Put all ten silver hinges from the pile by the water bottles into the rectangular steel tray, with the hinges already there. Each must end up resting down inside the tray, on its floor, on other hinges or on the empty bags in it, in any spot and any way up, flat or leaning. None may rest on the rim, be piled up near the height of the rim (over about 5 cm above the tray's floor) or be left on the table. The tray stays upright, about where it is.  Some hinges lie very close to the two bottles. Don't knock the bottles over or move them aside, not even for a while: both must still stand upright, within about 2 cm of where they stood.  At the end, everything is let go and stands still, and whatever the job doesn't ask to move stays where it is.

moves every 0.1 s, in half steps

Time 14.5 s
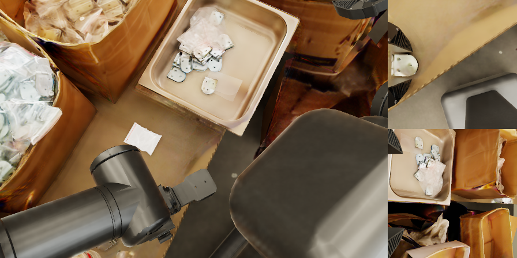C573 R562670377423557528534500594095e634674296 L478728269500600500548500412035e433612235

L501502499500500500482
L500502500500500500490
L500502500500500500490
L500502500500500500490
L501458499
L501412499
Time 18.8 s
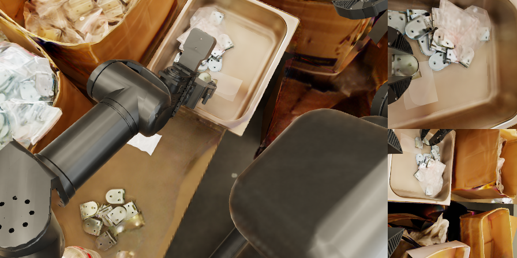C573 R562670377423557528534500594095e634674296 L503722349531583547583500444033e445634256

L500510497500500500523e502522496
L493456490494492500519
L483410480491486503508
L472384471491478505500
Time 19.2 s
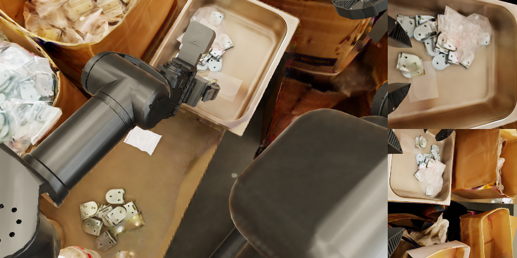C573 R562670377423557528534500594095e634674296 L501712345527586544587498451052e443631254

L463396450486472505500
L456402440483470505500
L453404440484470507500
L471442467493482504500e486468477
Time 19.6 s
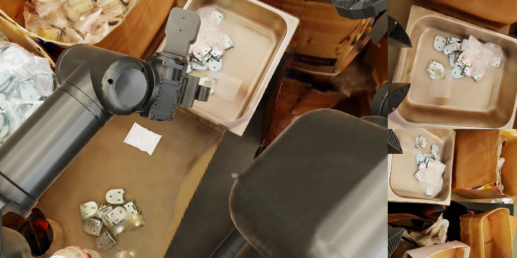C573 R562670377423557528534500594095e634674296 L493693334515591538596496471052e439620249

L489480494e495496491
L502502496
hold
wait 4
L482510490500498503500e493498490
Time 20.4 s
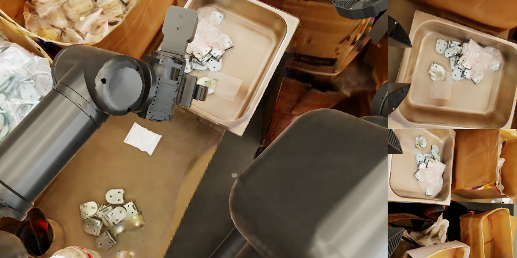C573 R562670377423557528534500594095e634674296 L492692333514591538596496472052e437619246

L437536463496492507500e478496463
L383568424490484513500e461494427
L354590379486476514500e453492396
L359598344483472511500e455494372
